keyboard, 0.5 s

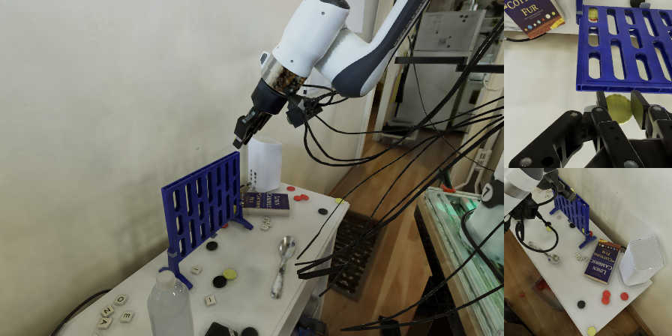R -23 207 614, -46 84 28, -49 2 -87, 31. Camera 503, 1 42 91, 100 -1 0

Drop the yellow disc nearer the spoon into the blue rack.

> a9 f8 s1 e1 x31
